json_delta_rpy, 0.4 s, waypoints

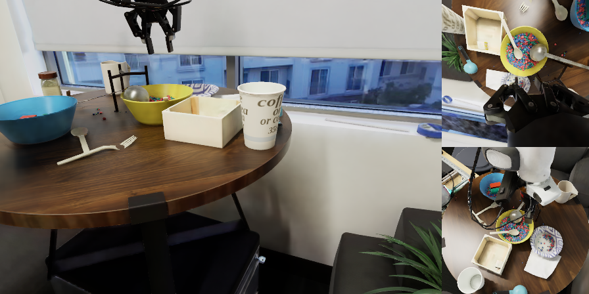R 598 163 161, 9 -6 -99, -51 86 -10, 49. Camera 153 -481 245, 64 64 -42, 70 -72 -2

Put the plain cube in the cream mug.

{"arm": {"position": {"x": -4.4, "y": -161.9, "z": -10.3}, "rotation": {"roll": -3.2, "pitch": -5.2, "yaw": -9.1}, "grip": 0.55}}
